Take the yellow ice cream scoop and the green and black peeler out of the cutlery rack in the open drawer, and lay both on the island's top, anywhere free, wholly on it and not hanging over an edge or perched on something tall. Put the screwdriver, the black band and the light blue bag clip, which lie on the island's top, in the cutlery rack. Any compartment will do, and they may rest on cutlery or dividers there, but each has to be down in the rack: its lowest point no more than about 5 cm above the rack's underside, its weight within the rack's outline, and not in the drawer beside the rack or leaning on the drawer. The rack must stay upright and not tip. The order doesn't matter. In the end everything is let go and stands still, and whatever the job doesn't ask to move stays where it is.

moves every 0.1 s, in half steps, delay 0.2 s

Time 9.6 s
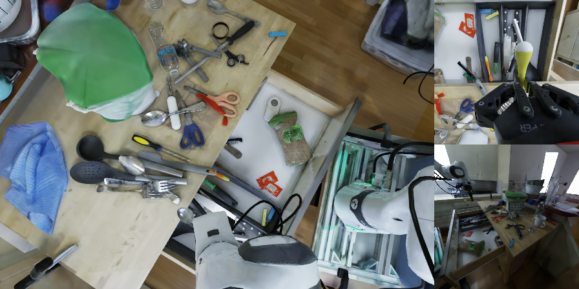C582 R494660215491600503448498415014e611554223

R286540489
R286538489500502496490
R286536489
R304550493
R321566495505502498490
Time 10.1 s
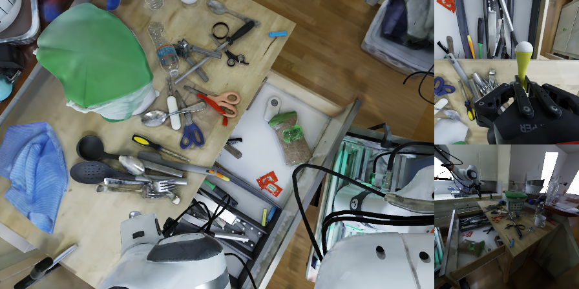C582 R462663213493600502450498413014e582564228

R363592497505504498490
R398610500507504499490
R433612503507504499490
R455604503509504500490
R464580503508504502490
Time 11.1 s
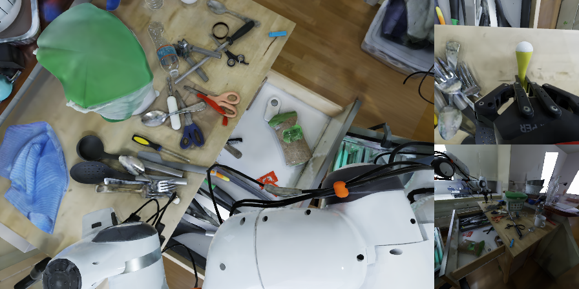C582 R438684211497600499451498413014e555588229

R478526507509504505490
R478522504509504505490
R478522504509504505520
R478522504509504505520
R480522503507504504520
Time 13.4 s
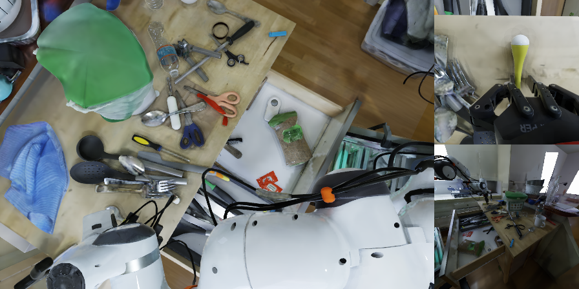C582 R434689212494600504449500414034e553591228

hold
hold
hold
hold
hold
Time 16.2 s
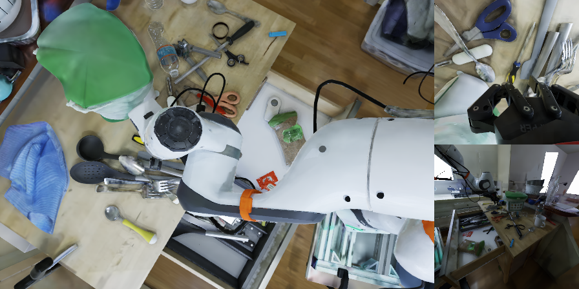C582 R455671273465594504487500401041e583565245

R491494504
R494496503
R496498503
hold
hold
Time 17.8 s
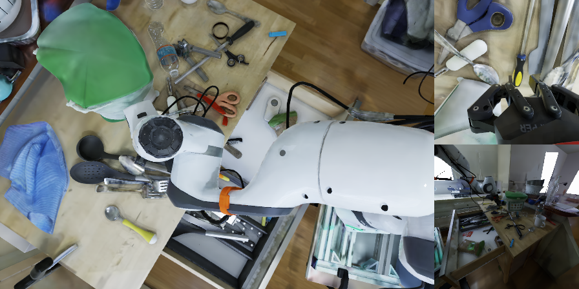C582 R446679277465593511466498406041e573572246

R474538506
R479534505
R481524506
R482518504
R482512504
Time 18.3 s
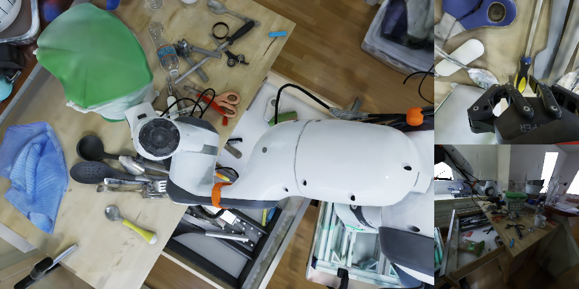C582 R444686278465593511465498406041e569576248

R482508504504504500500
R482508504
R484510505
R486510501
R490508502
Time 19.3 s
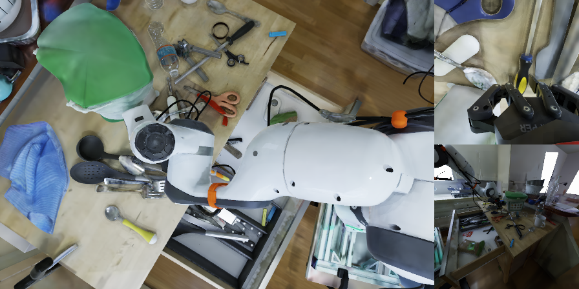C582 R441688279465593514464500407041e566579247

R504498497
R504498497
R504498497
R504498497
R504498497
R504498497
R504498497
R504498497
R504498497
R504498497
R504498497
R504498497
R504498500498500499460
R504500500498500499460
R504500500498500499462
R503500499498500499471
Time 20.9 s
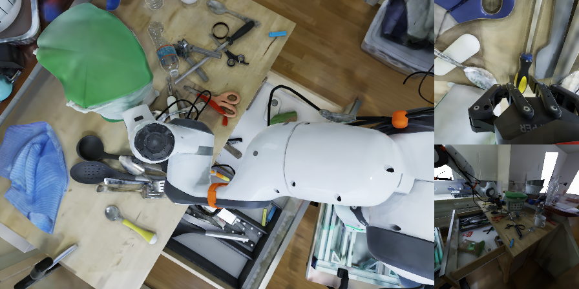C582 R441688279465593514464500407038e566579247

R502502501500500500476
R502502501500500500476
R502502501500500500476
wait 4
R502478501
R502454501
R500418500
R499390497
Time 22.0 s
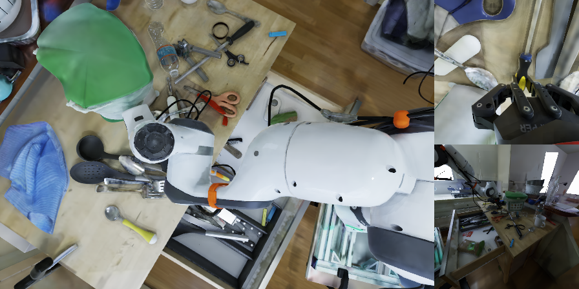C582 R441687279465593514463500407024e567578247

R497390496
R497402496
R495438497
R491470500
R488492501
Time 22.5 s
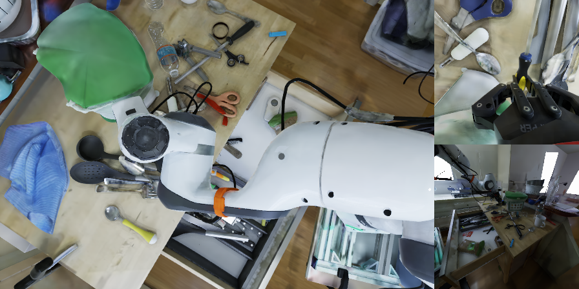C582 R442672279466593515462501407024e572572245

R488500501
R487500500
R487500500
R487500500
R486500501
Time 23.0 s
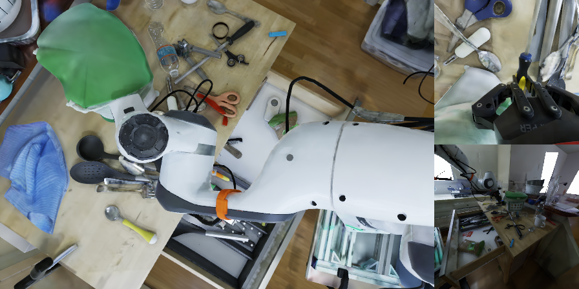C582 R443668279466593514463501407024e574571245

R487500502
R490502502
R495502502
hold
hold
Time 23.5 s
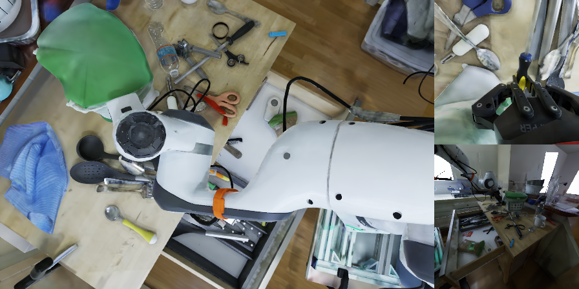C582 R441668279465593514464500407024e573572245

hold
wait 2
R517498477
R529498454500502500490
R556496412
R580492380500508500490
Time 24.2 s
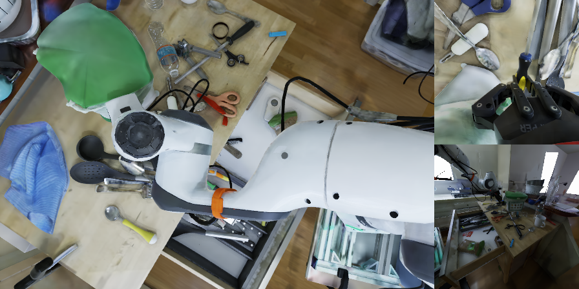C582 R441669278465593513464500407024e573572244

R602486353501510503490
R614482343503510504490
R624482342504510505490
R627482348504510505490
R628484351504510505490
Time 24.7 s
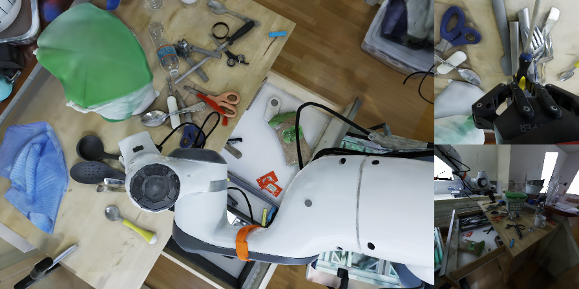C582 R449669258467594512463498407024e579566238

R626486354504510505490
R623488355503510506490
R622488357503512506490
R620500358503512506490
R616512360503512504490
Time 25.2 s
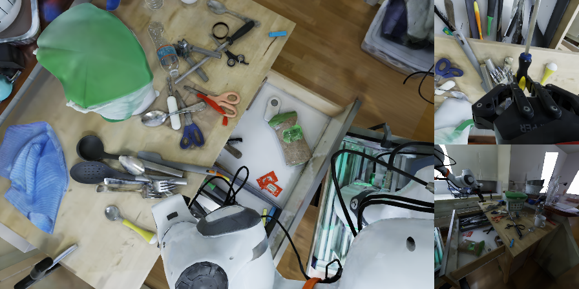C582 R469667224468594514460500409024e595558227

R601548375503512504490
R586582387503512504490
R556622417503512504490
R531654435501512503490
R506678451496510503490
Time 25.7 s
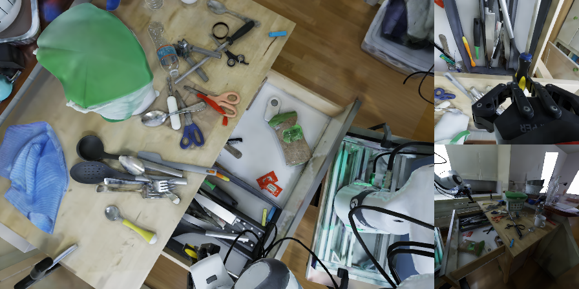C582 R486673197468593517455501411024e601556222

R490694459495510502490
R482684465493508501490
R479670468495506502490
R480650473494504503490
R485634478495504504490
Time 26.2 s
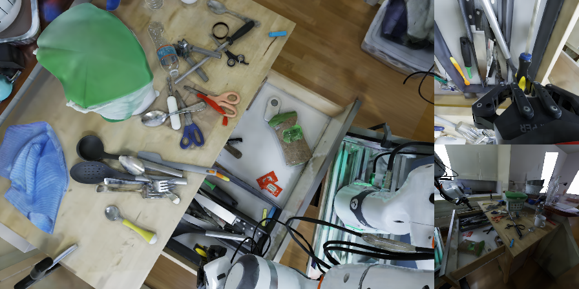C582 R489700191468593521451503413024e584563221

R490618481495502504490
R493606483
R497582485
R499562486
R499546488
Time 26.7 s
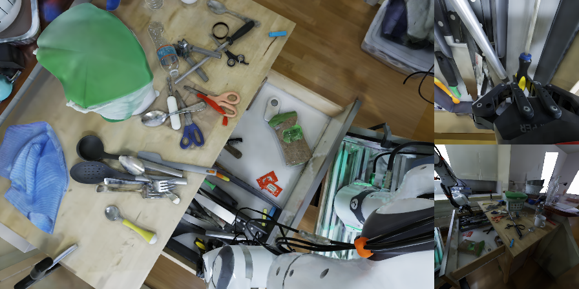C582 R487723189469593521449502414024e566576218

R501536489
R503524490
R507516490
R507510490
R510508490
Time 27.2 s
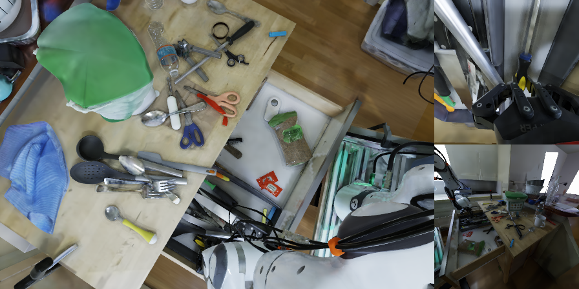C582 R486732189469593521449502414024e561582216

R509506491495500502514
R511508492495500502512
R511506492497500501512
R511504492497500501505
R510502494
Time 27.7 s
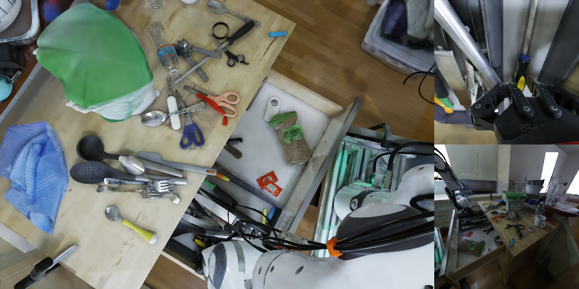C582 R485733189468593520449501414030e560582216

R508502493
R506500497
R504498497
hold
hold
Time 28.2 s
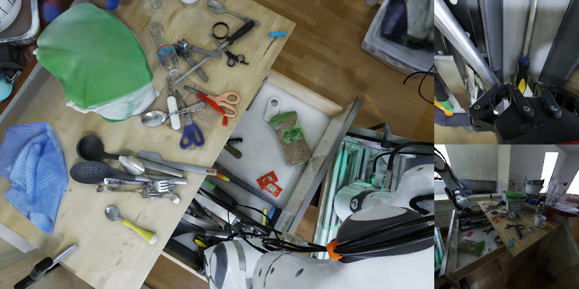C582 R487734188468593519449500414036e561582215

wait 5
R501472498
R501446498
R500410500
R502382505
R518378539503500495506
R539386575502502492506
R568426623499504486505
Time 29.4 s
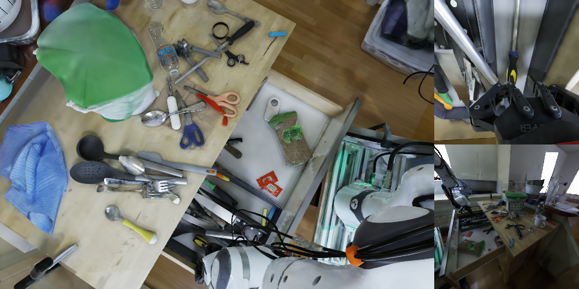C582 R485726184466593517449497414036e564578215

R591464656497506480500
R603492671493506478500
R610506672489506478500
R603506660488506480500
R597504650490506481500
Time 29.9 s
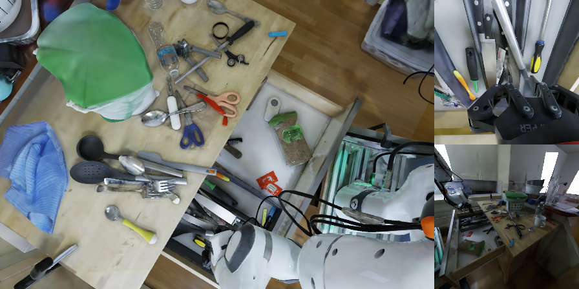C582 R494713201473595516447499415042e577566224

R579500619492504485500
R564498593494502490500
R540496556497500494500
R525494529
R515494515
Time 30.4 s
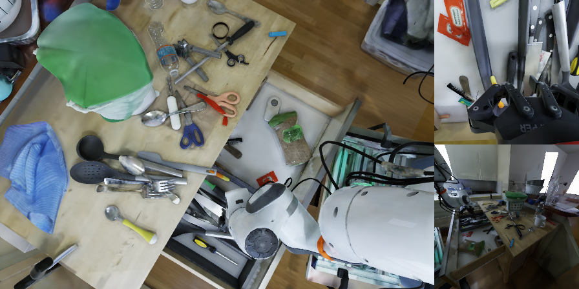C582 R510715227484598510443500418042e585562233

R509494509
R507494513
R506496514
R506496514
R505498512
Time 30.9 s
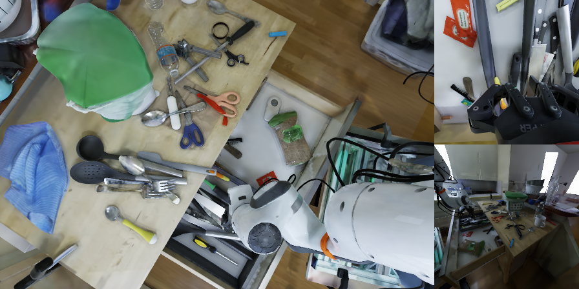C582 R511715228485598510444500417042e586561234

R503498506
hold
hold
hold
hold
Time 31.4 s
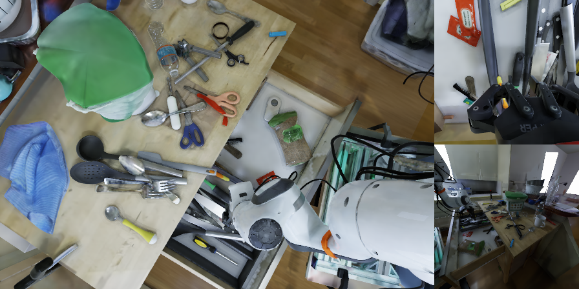C582 R512714230485598509444500417042e587561235

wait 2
R496524498500504500494
R496548495500506500494
R491568495500506500500
R486582492498506499500
R477586492
R473586495
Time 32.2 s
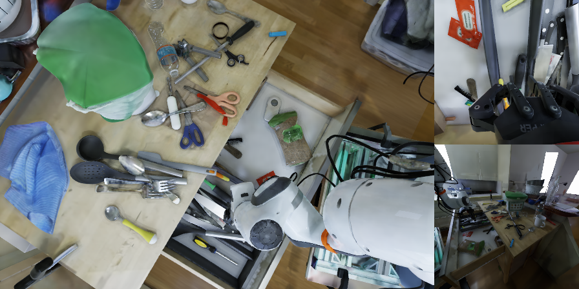C582 R513718230486598511443501418036e584563235

R475574496
R477564497
R480554496
R480548496
R482538495
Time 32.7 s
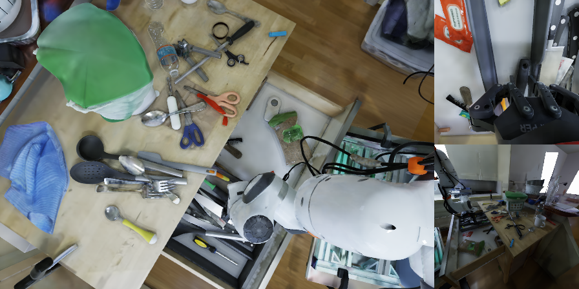C582 R512728231487599511441501419036e574569235

R485528494
R487522495
R489518494
R491516495
R491516495
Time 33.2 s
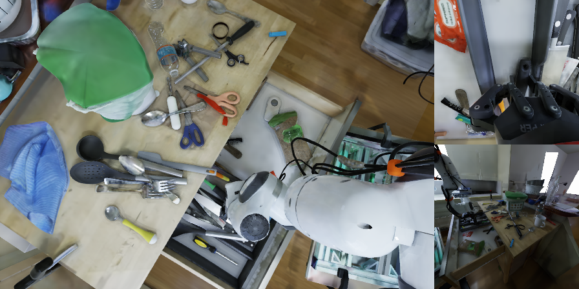C582 R511732231487599511441501419036e570572234

R493514496
R495512497
R496506498
hold
hold
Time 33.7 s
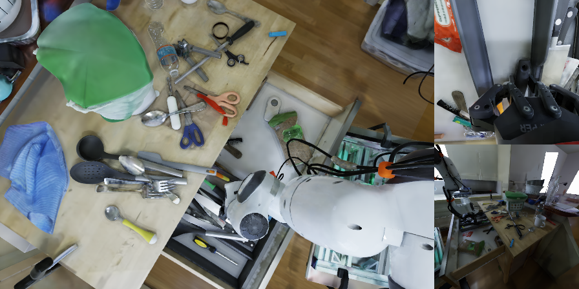C582 R510734230486599510441500419036e568574234

R502496501
R502496501
R502496501
R503496499
R503496499
R503496499
R503496499
R503496499
R503496499
R502496501
R502496501
R502496501
R504498500
R504498500
hold
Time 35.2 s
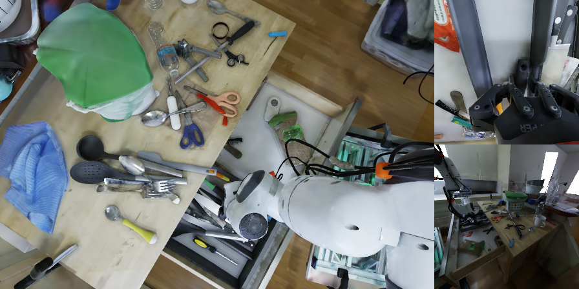C582 R509734230486599510441500419036e567574234

hold
hold
hold
hold
R499502502500500500464
R499502502500500500464
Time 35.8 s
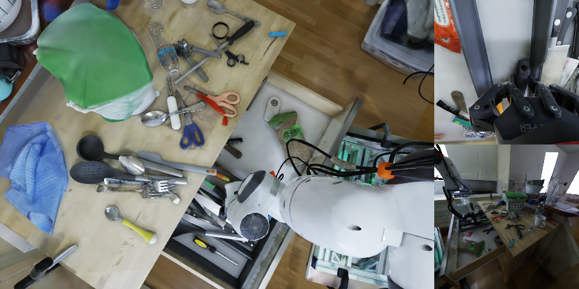C582 R510734230486599510441500419036e568574234

R499502502500500500467
R499502502500500500474
R499502502500500500475
R500502500500500500475
hold
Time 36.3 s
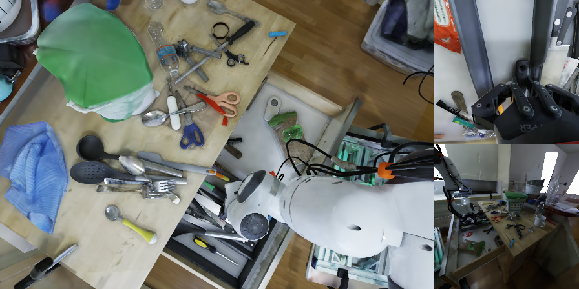C582 R510734230486599510441500419025e569573234

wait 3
R501476498
R501450498
R515418490
R532392487
R565388476
R595392467
R601414468505498498490
R595430476505498498490
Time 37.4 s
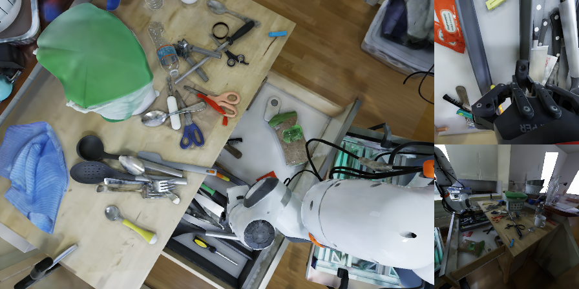C582 R512722225485599508440497420025e579566234

R566452492505498498490
R540470506
R520482513
R509492514
R505496512
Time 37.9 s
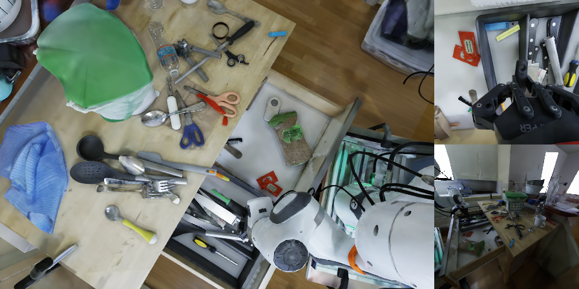C582 R524712220485598509441498420025e596557229

R503496511
R502496508
R502496505
R501496503
hold
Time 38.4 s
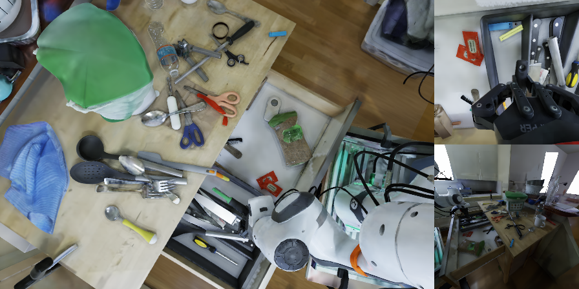C582 R525712221486598510441499419025e597557229

hold
hold
hold
hold
R495478488
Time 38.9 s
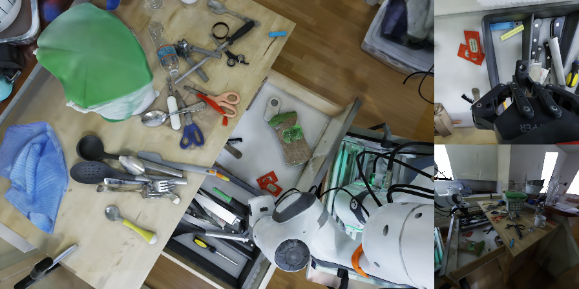C582 R525711221486598510441500419025e599556228

R487452477
R476408460500496500490
R470372445
R463342433503494504490
R459326424503494504490
R446326423503494504490
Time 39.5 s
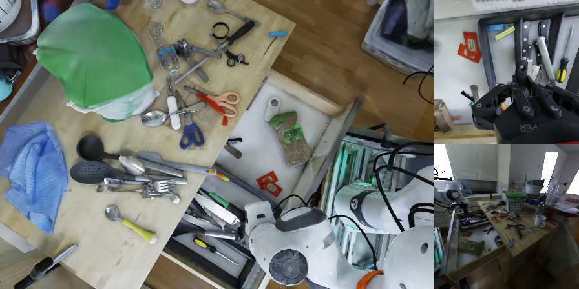C582 R521700216487599509441500419025e608554224

R431332425501494503490
R398360432500494500490
R370388437498494499490
R337434449497494496490
R313474459497496494490
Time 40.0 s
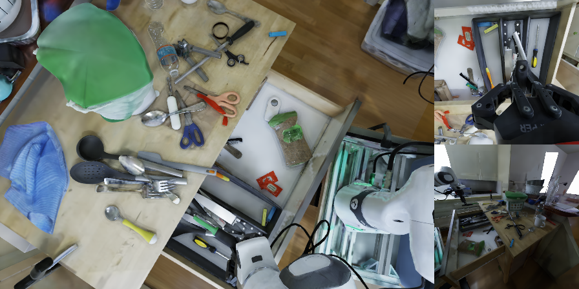C582 R511669204484598511444500417025e624554220

R293510471499496493490
R280530482499498493490
R274538485
R273538487500500496490
R273536487
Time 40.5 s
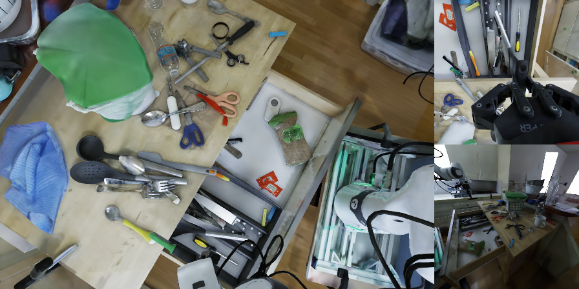C582 R483661197483598509448499414025e603556222

R274534485
R285544487503502499490
R296556486503500499490
R338584488
R375606492505500498490
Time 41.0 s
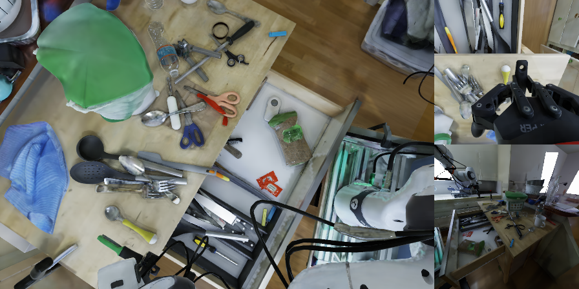C582 R453663195485599507449498414025e574568224

R416616496507500499490
R444614499509500500490
R461588502508500502490
R468566501509500505490
R471548503508500506490
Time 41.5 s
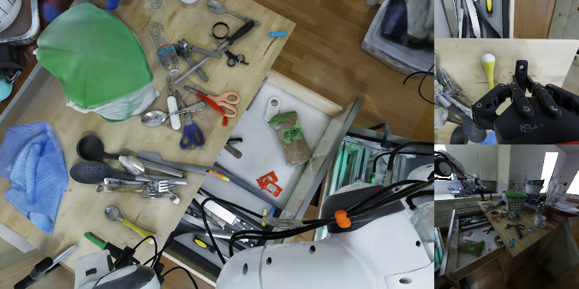C582 R435680193488599505449498414025e556587222

R473542504508500506490
R475534505508502506490
R475530505508502506490
R475524505508502506490
R476522503508502506490
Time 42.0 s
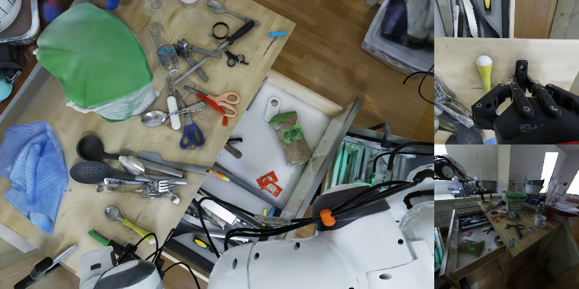C582 R434685193488599505450498414025e554590222

R476520503508502506520
R476520503508502506520
R479520500506502506520
R487516500504502505513
R493510501
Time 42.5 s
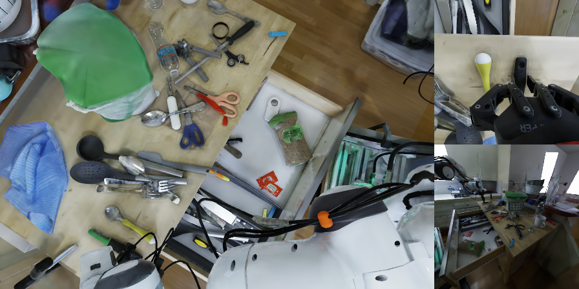C582 R432687193486599507450499413036e553591221

R496502503
R501496503
R501494503
R504496502
R506498501
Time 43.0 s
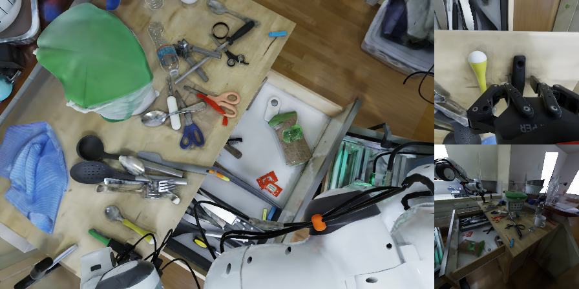C582 R430689193484598509449500414045e552593220

R506500501
R506500501
R506500501
R506500501
R506500501
R506500501
R506500501
R506500501
R506498501
R504498500
R504496502
R502496501
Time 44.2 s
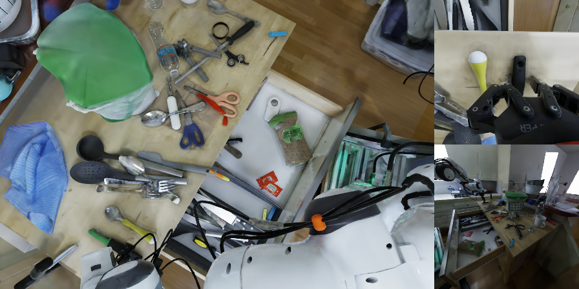C582 R431689193485598509449500414045e552593220

hold
hold
hold
hold
hold
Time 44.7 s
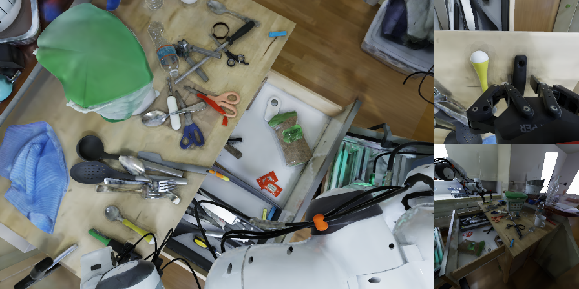C582 R431688194485598509449500414045e552592220

R501472498
R499444497
R507406508
R514378517
R542392557498494495482
R568418593497486494482
R592460629498482492485
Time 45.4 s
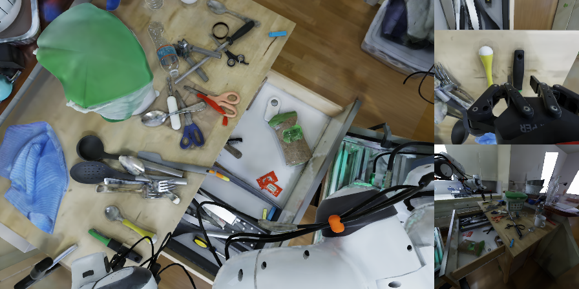C582 R431679195484598510449500414045e555588220

R610488650498480492495
R616502653497480494500
R620504648497480496500
R621502642496478498500
R620498639496478498500
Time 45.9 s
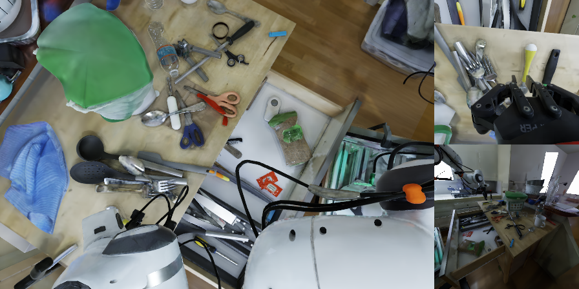C582 R444668217488599508455502411027e567574230

R617496638498478499500
R613494640497478501500
R608494642497478501500
R606494645497480501500
R601492645497480501500
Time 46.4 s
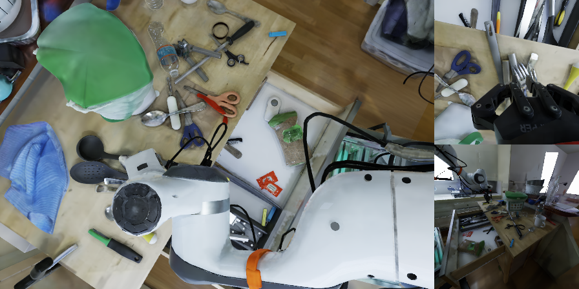C582 R467670249491599506466502406027e584563236

R599492646499480502500
R594492646499478502500
R592492645498478504500
R590494646498478504500
R587494647498478504500
